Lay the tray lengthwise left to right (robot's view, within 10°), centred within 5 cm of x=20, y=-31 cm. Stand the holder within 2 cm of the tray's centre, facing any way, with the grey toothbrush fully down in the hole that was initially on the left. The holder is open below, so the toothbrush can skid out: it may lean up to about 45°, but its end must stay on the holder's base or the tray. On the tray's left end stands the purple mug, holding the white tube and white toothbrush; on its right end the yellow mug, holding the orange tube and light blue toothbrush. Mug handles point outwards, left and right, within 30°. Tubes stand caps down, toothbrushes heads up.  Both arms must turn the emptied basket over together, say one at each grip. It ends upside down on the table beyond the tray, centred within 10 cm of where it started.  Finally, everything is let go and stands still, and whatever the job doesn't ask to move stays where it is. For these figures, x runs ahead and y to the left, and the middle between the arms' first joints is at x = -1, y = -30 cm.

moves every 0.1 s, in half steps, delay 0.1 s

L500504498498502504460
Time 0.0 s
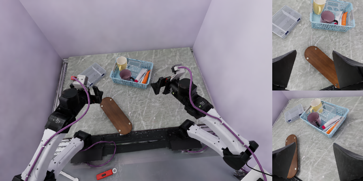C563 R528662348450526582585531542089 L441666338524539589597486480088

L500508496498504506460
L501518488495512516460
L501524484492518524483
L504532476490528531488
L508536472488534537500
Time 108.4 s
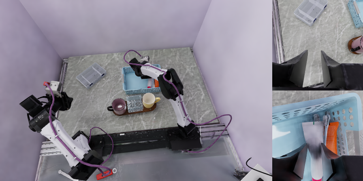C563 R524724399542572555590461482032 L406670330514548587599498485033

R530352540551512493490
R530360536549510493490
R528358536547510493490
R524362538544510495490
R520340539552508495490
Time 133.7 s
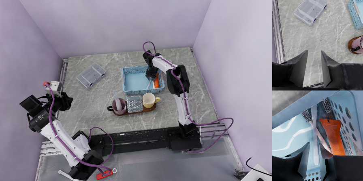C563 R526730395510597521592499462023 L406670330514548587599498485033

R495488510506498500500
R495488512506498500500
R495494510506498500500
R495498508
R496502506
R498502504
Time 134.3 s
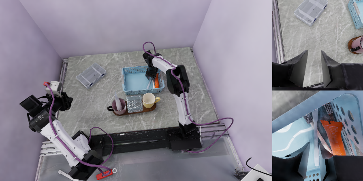C563 R526731395510597522592499462023 L406670330514548587599498485033

R500502500502498498500
R500502498
hold
hold
hold
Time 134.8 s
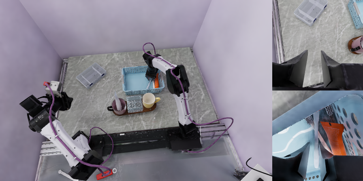C563 R526732395510597522592499462023 L406670330514548587599498485033

hold
R500498500500498498478
R500498498500498498478
R498498500500498500486
R498498500500500500492
R500498500500500500492
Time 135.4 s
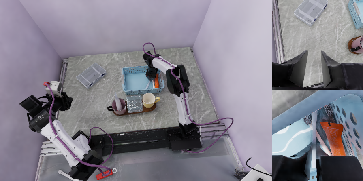C563 R526732395510597522593499462009 L406670330514548587599498485033

R498498500500500500492
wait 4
R502496506504502498492
R503494510508502497492
R507476512519502491492
R511458515527504486492
R513428513537504480492
R515402511544504475492
R511364511552504475492
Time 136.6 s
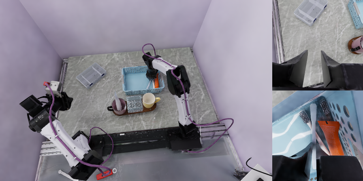C563 R527731394515595527593496462009 L406670330514548587599498485033

R505334516560504478492
R501356520551504485492
R501354522553504487492
R503356518553504485492
R502350500557498482492
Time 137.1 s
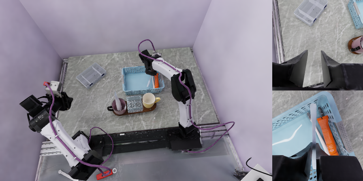C563 R527712395525583549593494463009 L406670330514548587599498485033

R493332484563492482492
R493328451565488482492
R496330432563484482492
R499340414561486482492
R502346408559488482492
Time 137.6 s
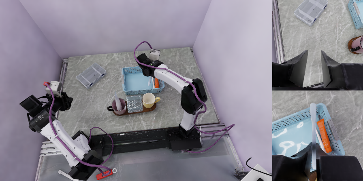C563 R525691386526563573595494471009 L406670330514548587599498485033

R497352414563492490492
R495358418564496498492
R497398426556498504492
R500432436546500505492
R503462448536502504492
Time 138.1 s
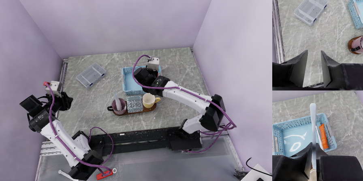C563 R521672368518537591598497481009 L406670330514548587599498485033

R503474458530502504492
R504470474524504508492
R505470480520504507492
R507472486516504507492
R507482484512502505492
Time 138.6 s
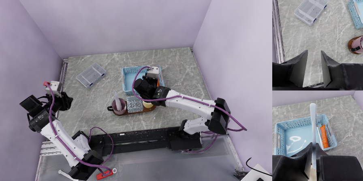C563 R520672361516527595599498484009 L406670330514548587599498485033

R507486482510500503492
R507486482510500503492
R507484482510500503492
R505484482510500503492
R505482486510500505492
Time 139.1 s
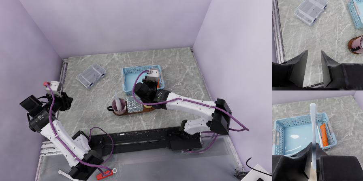C563 R520675358514526595599496486009 L406670330514548587599498485033

R507478490508502505492
R508474495508504506492
R508472497510504507492
R508472497510504505492
R508472497510504505492
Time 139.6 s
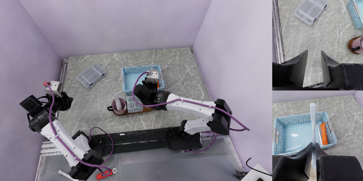C563 R520676357513526596599496487009 L406670330514548587599498485033

R506474496508504505492
R504482498506502504492
R502492500
R498496502
hold
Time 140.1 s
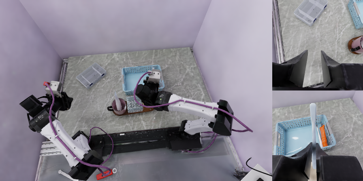C563 R521672357515523596599499485009 L406670330514548587599498485033

hold
hold
hold
hold
hold
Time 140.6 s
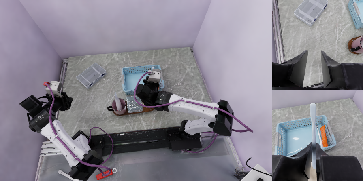C563 R521672357514522596599500485009 L406670330514548587599498485033

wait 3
R500504500500502502492
R500506498500502504492
R499522492502504506492
R499538484502504506492
R498560474502504504492
R500572468
R500576468502506504492
R504574468502506504492
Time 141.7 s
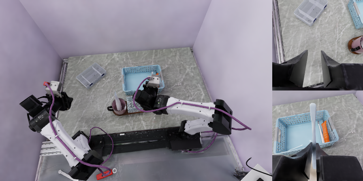C563 R519680353513523596599501486009 L406670330514548587599498485033

R508554476502506502492
R509546481502506500492
R511538483504506498492
R511538483502504496492
R513534485502504494492
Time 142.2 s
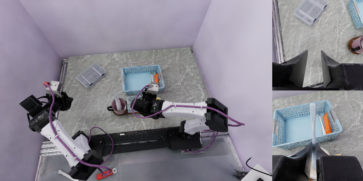C563 R518690348513524596599503486009 L406670330514548587599498485033

R513526489502504494492
R513520491504504494492
R513522491504504494492
R515520491505504492492
R513518491503504492492
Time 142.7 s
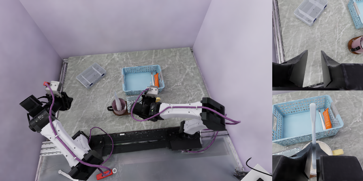C563 R518695346513525596599503486009 L406670330514548587599498485033

R513518491503502490492
R510516493503502490492
R510510495503502492492
R510510495503502492492
R510508495500500494492
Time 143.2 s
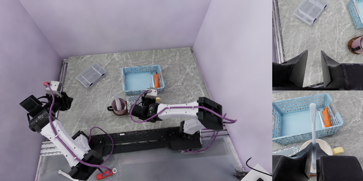C563 R518697346514524596599501486009 L406670330514548587599498485033

R510506495500500494492
R510506497500500494492
R508504497
R508504497
R506504496
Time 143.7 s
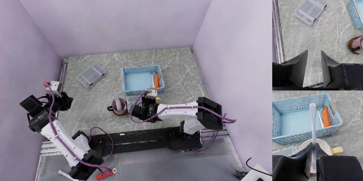C563 R518697345514524596599500486009 L406670330514548587599498485033

R506504498
R506502498
R504502500
hold
hold
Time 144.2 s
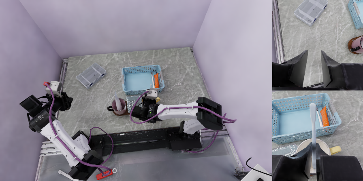C563 R519698345514523596599499486009 L406670330514548587599498485033

hold
R500500500500500500521
R500500500500500500521
R500500500500500500519
hold
hold
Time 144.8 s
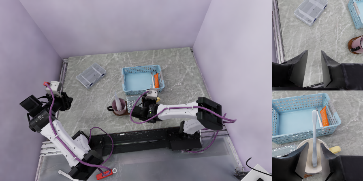C563 R520698345514523596599498486029 L406670330514548587599498485033

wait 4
R506500498500502498500
R512500495
R519496489500504496500
R521488483500506496500
R518476475502506500500
R512462473504506502500
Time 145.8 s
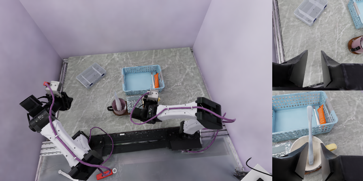C563 R522699343516524596599495485029 L406670330514548587599498485033

R502458468502504504500
R500460466500502500500
R492466473492502494500
R485474481483504487500
R492474505471510486500
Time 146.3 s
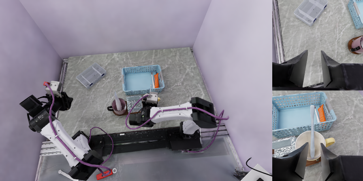C563 R520694337516524596599495485029 L406670330514548587599498485033

R499476520463516488500
R510474539453518487500
R515472553447520487500
R508470559441514488500
R502470560436506492500
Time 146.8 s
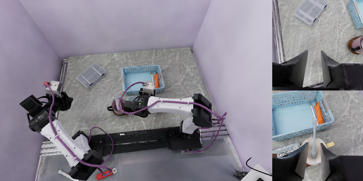C563 R518687344527541587596489475029 L406670330514548587599498485033

R498470562436496498500
R496468564440490502500
R495478542452486503500
R491478544461484508500
R493478548467482510500
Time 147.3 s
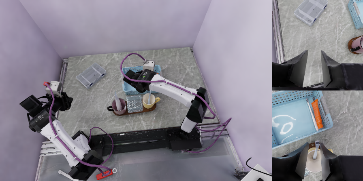C563 R519680358531563571595483474029 L406670330514548587599498485033

R492468562471484514500
R501478578475488514500
R505496582475488512500
R510534567470486504500
R508558557468486500500
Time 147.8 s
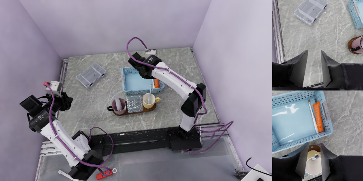C563 R522678371527574561596482480029 L406670330514548587599498485033

R505562544470486500500
R503562542472486502500
R507560547472488504500
R505548544478490507500
R505552546476490506500
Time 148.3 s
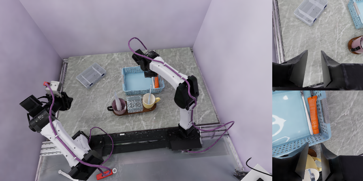C563 R527693377532584545595471488029 L406670330514548587599498485033

R507556545475490508500
R505554546475490508500
R509552545477492509500
R505540542483494511500
R502528534487496511500
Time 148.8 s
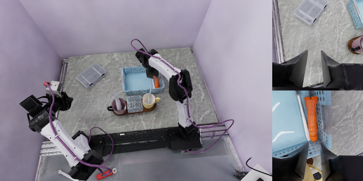C563 R531706384534589531594466495029 L406670330514548587599498485033

R500518530491496511500
R498512528493498512500
R497504522495498512500
R497502522495500512500
R497502520497500512500
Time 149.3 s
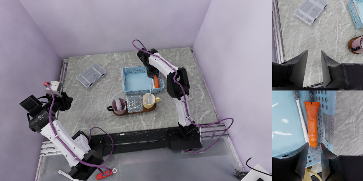C563 R533711387534591526594466498029 L406670330514548587599498485033

R499502522497500510500
R501506520497500510500
R499506522497502510500
R499502520497502510500
R495496518499500512500
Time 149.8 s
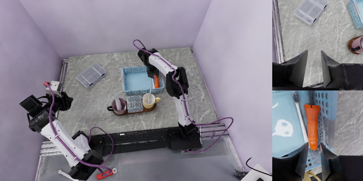C563 R534714389534591524594466498029 L406670330514548587599498485033

R495492512499500510500
R495490510499500510500
R495490510499500510500
R495490510499500510500
R497492508499500510500
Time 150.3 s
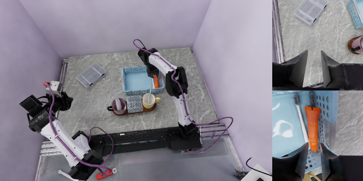C563 R533714390533591524594467498029 L406670330514548587599498485033

R500496504500500506500
hold
hold
R496498500
hold
